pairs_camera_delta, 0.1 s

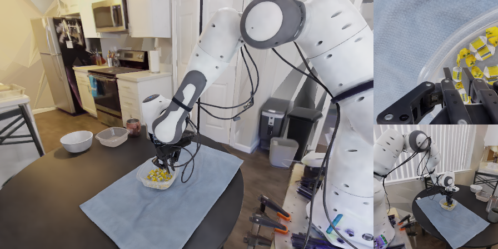R -73 200 846, 16 86 48, -82 38 -42, 20. Camera 568, 0 -92 -40

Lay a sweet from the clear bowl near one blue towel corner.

position x=-7 y=+3 z=+5 rotation rx=+0.6 ry=+1.0 rz=+0.7 grip=+1
